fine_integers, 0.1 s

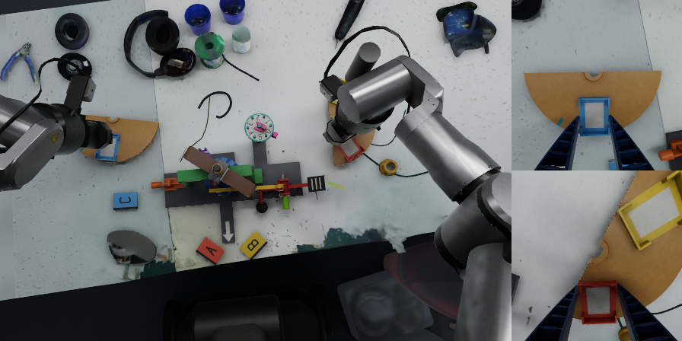R 439 -290 37, -1 -1 -100, 46 -89 0, 50. L 488 271 76, 24 -3 -97, -20 -98 -2, 37. Camera 241 -57 859, 17 -2 -99, -11 -99 0
43876,-29012,3695,30484,7382,-169,4974,48781,27108,7552,30970,-3227,3783,3681

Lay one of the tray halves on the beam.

43869,-29008,3721,30491,7369,-191,3724,48790,27118,7573,30979,-3222,3766,3632
